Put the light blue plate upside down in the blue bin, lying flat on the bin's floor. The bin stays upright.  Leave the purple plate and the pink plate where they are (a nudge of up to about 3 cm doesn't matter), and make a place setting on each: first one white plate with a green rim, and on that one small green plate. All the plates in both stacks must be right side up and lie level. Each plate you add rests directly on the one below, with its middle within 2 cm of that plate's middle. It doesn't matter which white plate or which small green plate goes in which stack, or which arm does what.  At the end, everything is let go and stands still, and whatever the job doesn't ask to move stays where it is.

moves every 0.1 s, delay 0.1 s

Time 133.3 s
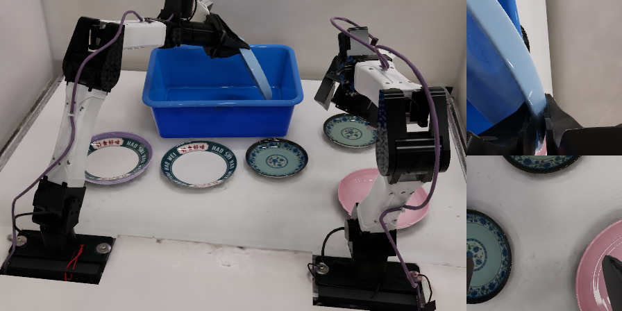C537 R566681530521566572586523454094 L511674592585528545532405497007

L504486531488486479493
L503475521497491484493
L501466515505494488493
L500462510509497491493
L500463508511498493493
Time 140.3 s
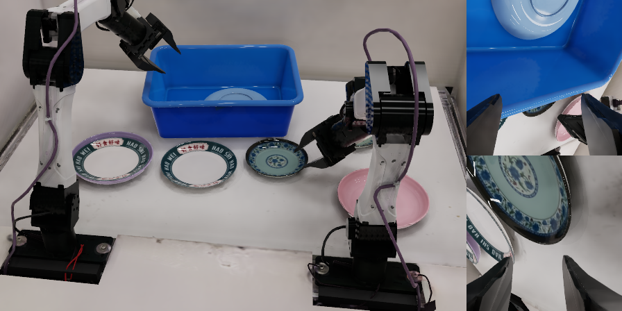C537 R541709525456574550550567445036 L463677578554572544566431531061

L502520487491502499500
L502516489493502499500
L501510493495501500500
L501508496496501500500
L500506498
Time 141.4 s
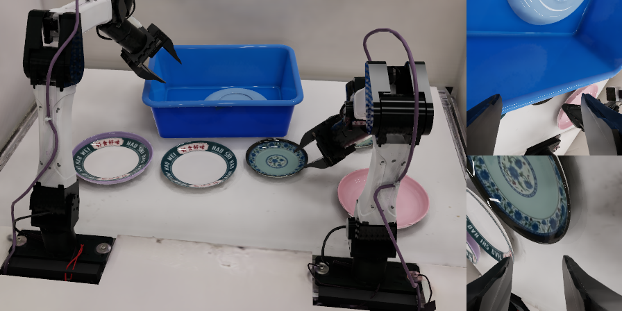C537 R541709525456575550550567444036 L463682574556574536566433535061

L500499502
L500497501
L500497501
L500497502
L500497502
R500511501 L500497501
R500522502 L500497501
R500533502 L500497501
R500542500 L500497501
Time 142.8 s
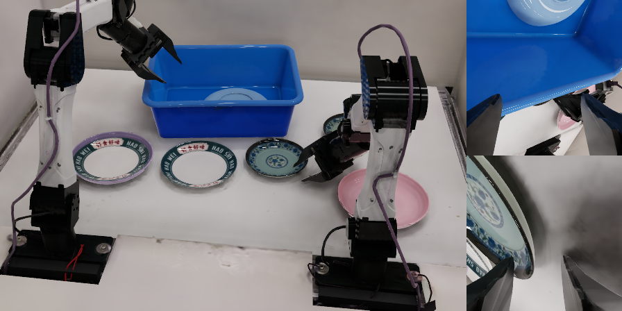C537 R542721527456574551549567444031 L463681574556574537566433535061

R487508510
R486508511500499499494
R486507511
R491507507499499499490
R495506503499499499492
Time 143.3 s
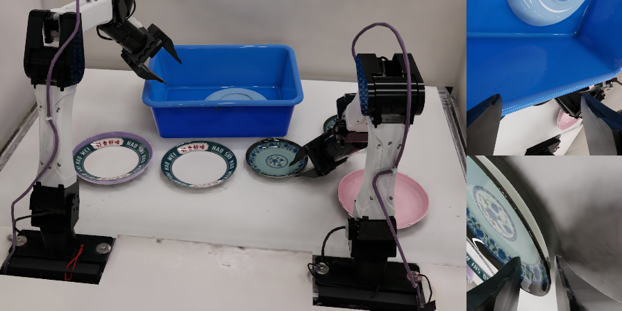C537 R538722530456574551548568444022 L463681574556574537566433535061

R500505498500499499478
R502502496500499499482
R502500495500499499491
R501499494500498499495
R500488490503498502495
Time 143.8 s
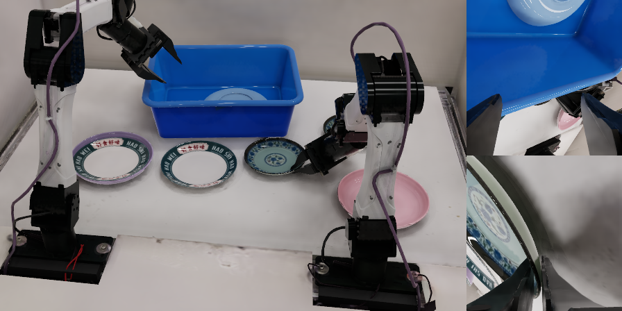C537 R538722530456574551548567444005 L463681574556574537566433535061

R500479485507498506495
R494469482507498506495
R485462482507497506495
R461458486505496506495
R442460485501496505495
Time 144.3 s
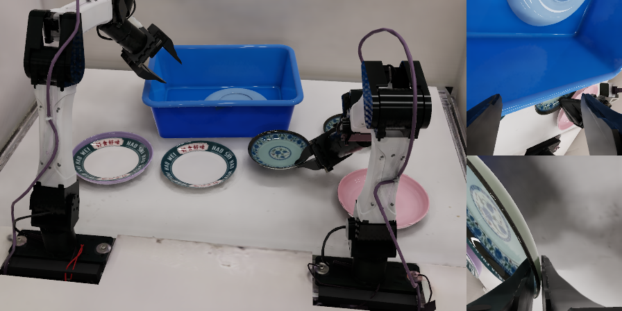C537 R539711527456568558545573449005 L463681574556574537566433535061

R423472485498496504495
R418480492497500502495
R417485504499504502495
R416488511501507502495
R416494512501508502495
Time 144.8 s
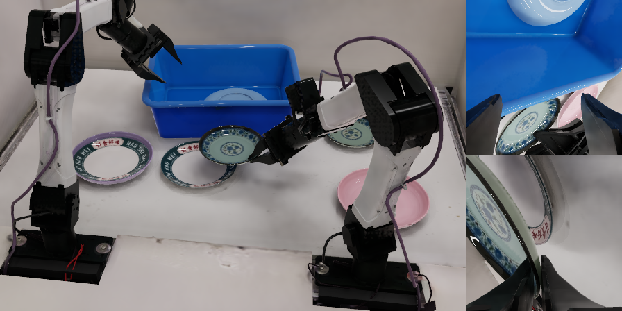C537 R506706519450571550551570450005 L463681574556574537566433535061

R415493512503508502495
R412486514505508504495
R410480515506508505495
R410479516505507505495
R411482515504507504495
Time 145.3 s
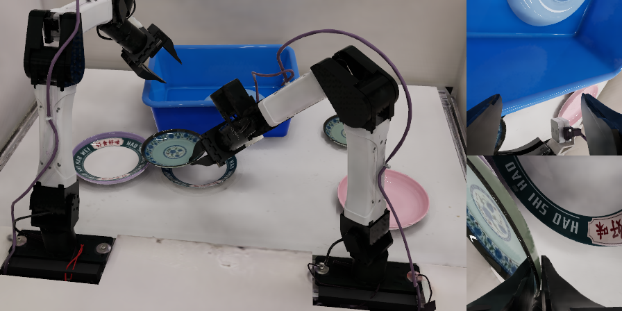C537 R473705519451571551550570449005 L463681574556574537566433535061

R416491515502506502495
R420498514501505501495
R439507513501505500495
R457511512501504500495
R478508507501503499495
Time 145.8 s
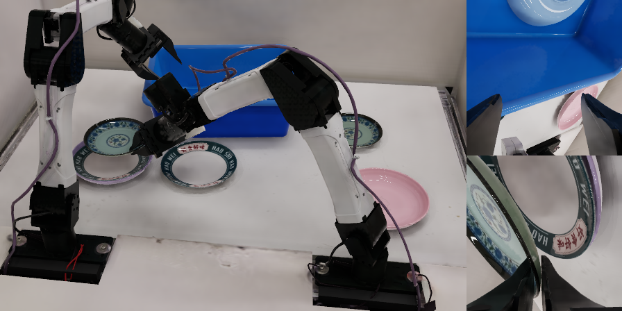C537 R444705524452570553547571448005 L463681574556574537566433535061

R488502505
R491496502502502501495
R491492502503501503495
R490492502503501503495
R490493501503501503495
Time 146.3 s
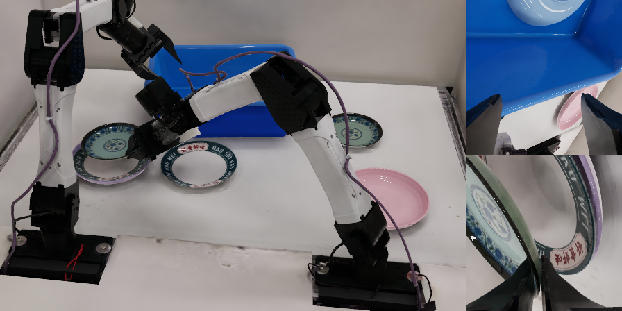C537 R443707525455572553548570447005 L463681574556574537566433535061

R491494500502500503495
R494497500
R497499501
R499500502
R499499502
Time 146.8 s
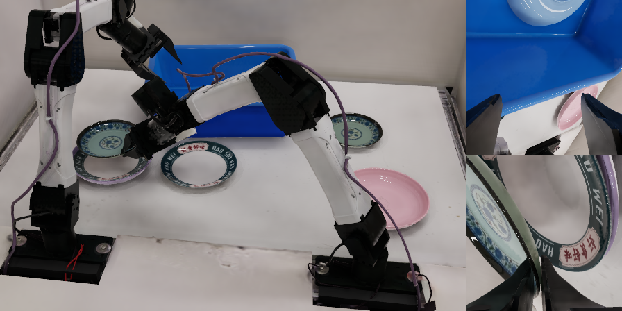C537 R441706525453570554547571448005 L463681574556574537566433535061

hold
hold
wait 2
R499510500499500498495
R498520500497500497495
R497530500496500496495
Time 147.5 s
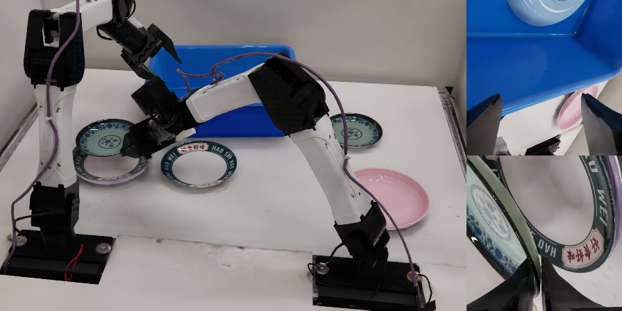C537 R440707526453570554546572448005 L463682574556574537566433535061

R498537499495500495495
R499532498496500497495
R499523498
R498508499496500497514
R498500500492499494512
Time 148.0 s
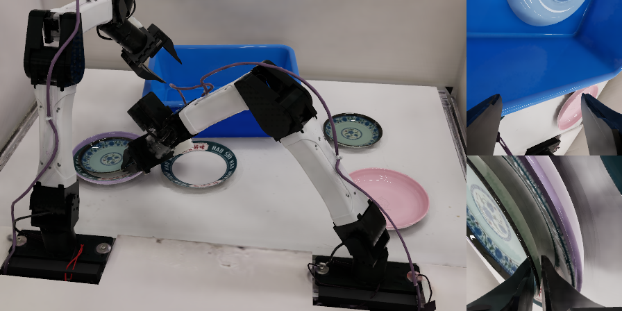C537 R439718526457574552549568445005 L463682574556574537566433535061

R503496495489499491514
R513500487486499487500
R526503475483499484507
R533502468481499481505
R537498472485499485500
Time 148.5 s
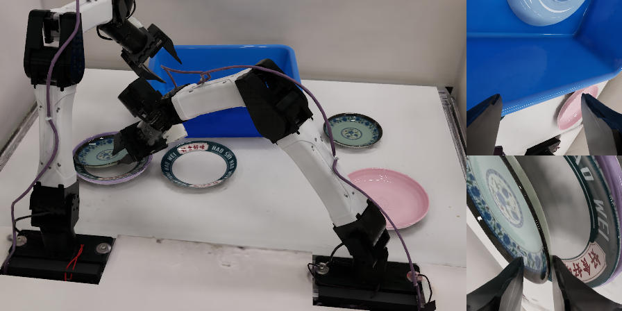C537 R438712526461580546553560440023 L463682574556574537566433535061

R537491477489499489500
R550487482495499495500
R563482484499499499500
R578484486504499504507
R580483495510498509507
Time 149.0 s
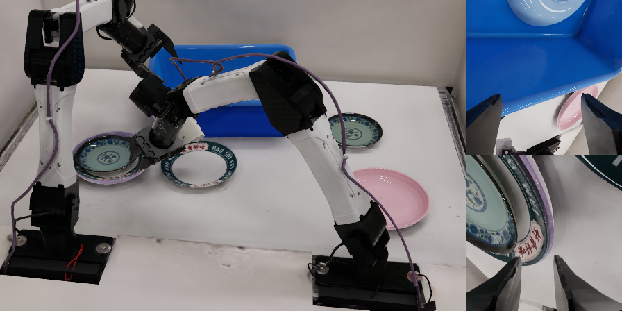C537 R454710519467585541556553436025 L463682574556574537566433535061

R580487496514497513509
R577490495517496515505
R575494491519495517500
R574495489521494518500
R558498490518494515500
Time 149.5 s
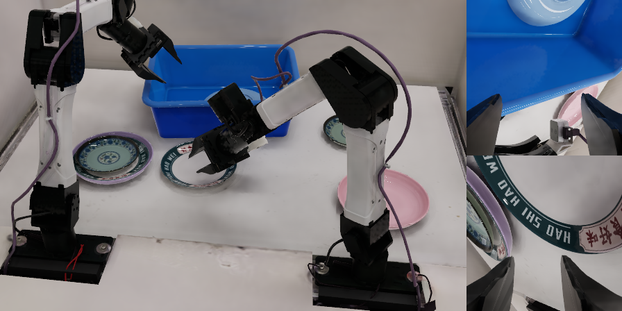C537 R489709518457571556544571444034 L463682574556574537566433535061

R540500491516493512500
R516497492511492508500
R505497490507492505500
R501497489504493502500
R502500489502495501500
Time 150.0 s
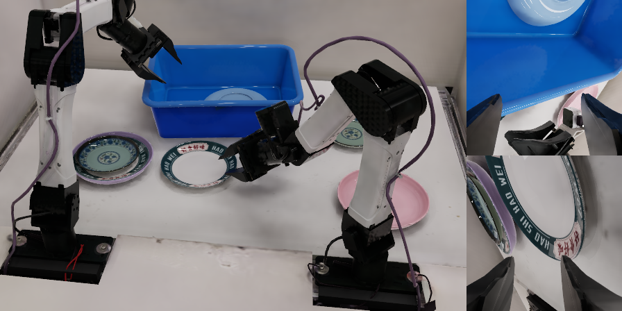C537 R498708519448557564536582455034 L463682574556574537566433535061

R504505487500496499500
R505507486499496499500
R505508488498496498500
R504505492499497499500
R502503497
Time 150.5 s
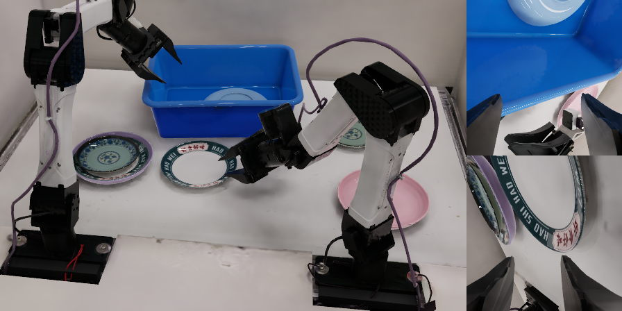C537 R498709516446557562537582458034 L463682574556574537566433535061

R502503498
R502502500
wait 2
R500511501
R499521500
R499532500
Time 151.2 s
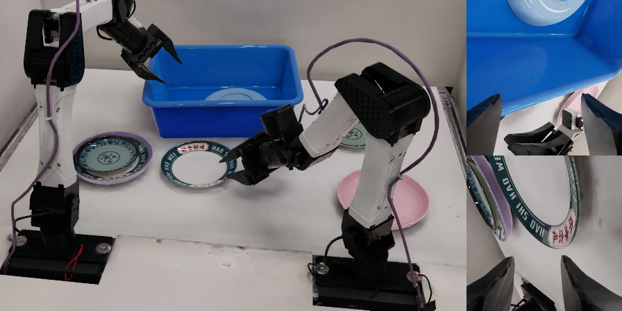C537 R499710516445556562538583458034 L463682574556574537566433535061

R499539500
R497529502
R495517505502501502500
R491507509503501502500
R490508511
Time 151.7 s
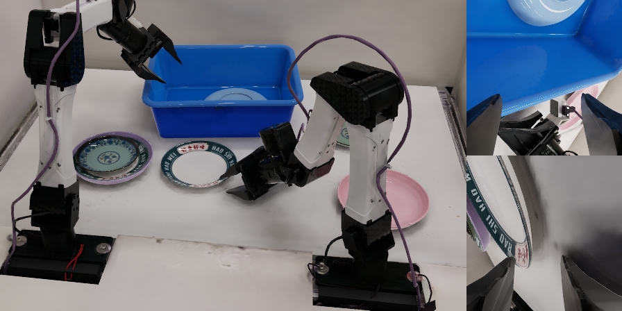C537 R498720516445556562537583458034 L463682574556574537566433535061

R489508513500501499493
R487508516498501498493
R487509516498501498491
R486507516498501498500
R490508511498501498500
